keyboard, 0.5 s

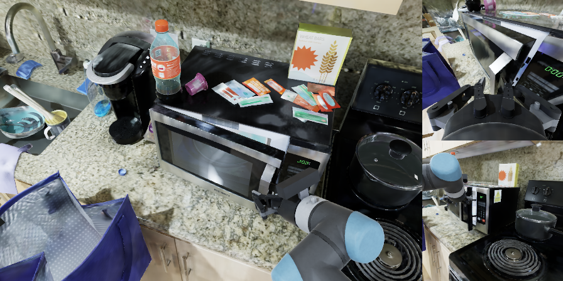R 135 664 438, -42 57 70, 86 1 51, 40. Camera 859, 0 74 68, 100 0 0

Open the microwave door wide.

> a18 s22 e3
